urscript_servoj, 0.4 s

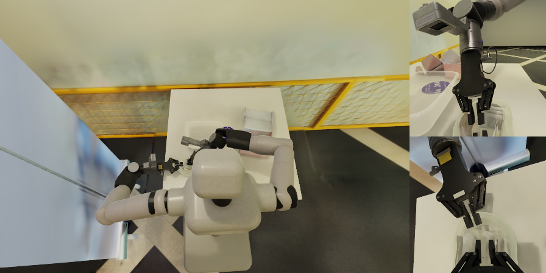R joints 62 21 -92 -91 72 43 13, 301 148 65, -15 62 -77, 93 -17 -32, 11. L joints 1 59 37 -76 -50 -38 -68, 289 193 66, 15 -97 -17, -99 -15 -1, 7. Camera -163 47 1290, 46 0 -89, -4 -100 -2
servoj([1.0889, 0.3709, -1.6119, -1.5928, 1.2551, 0.7551, 0.2217]) # right
rq_move(215) # right
servoj([0.0252, 1.0357, 0.6508, -1.3326, -0.8719, -0.6553, -1.1919]) # left
rq_move(231) # left

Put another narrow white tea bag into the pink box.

servoj([1.0587, 0.3776, -1.6309, -1.7339, 1.1914, 0.7612, -0.0115]) # right
rq_move(216) # right
servoj([0.0256, 1.0368, 0.6535, -1.3294, -0.8675, -0.6524, -1.1929]) # left
rq_move(229) # left
